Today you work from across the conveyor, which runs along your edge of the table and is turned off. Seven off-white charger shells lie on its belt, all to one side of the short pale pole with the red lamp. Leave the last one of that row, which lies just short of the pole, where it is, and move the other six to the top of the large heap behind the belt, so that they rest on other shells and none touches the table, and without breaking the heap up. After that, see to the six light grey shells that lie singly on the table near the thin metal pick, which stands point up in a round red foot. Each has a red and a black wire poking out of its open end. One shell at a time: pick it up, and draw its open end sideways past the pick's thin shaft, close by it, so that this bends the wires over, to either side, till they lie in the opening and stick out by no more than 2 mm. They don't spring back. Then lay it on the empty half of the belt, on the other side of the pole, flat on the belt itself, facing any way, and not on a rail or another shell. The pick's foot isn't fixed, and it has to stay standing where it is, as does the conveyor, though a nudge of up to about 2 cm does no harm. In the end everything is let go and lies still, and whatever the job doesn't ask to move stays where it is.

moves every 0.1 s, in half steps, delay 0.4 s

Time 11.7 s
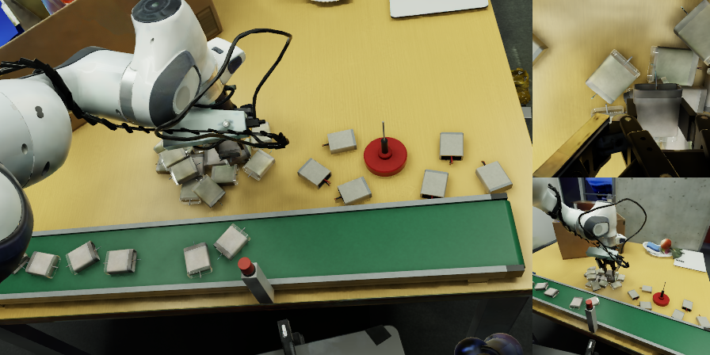C557 R438698392501600502400501496041e413577288

R498504499
hold
R498496499
R499496497
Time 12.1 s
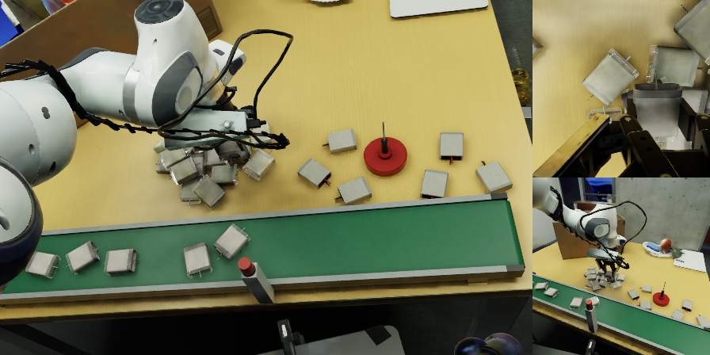C557 R437701392500600501400500496041e414579289

R501496498
R501496496
R501496496
R501498496
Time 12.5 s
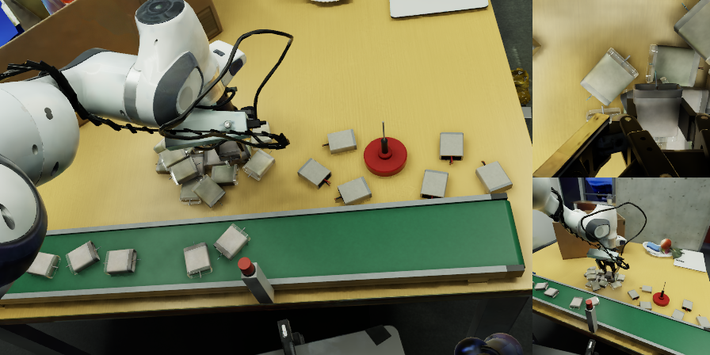C557 R437701393500600500400500495041e414580289

R501498496
R501498496
R501508496
R501518496
R501518496498500499514
R501516498500500500508
R502514501500500500508
R502510501
R500486500
R498464499
R479440480500488500516
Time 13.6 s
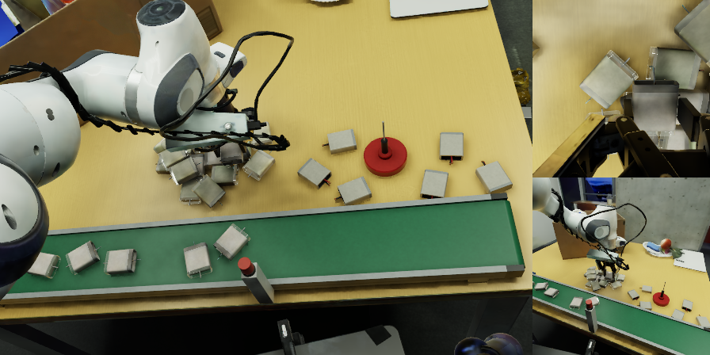C557 R437702392500600500400500495048e414580289

R461420459500476500516
R429428419498448499512
R403446382498424499500
R390468359499400497500
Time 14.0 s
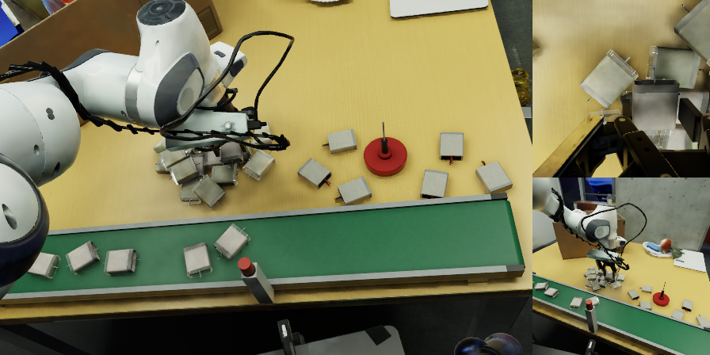C557 R437700393500600500400500495052e413577288

R387482349501384498500
R388490345503374499500
R392488347503370499500
R395484350502370501500
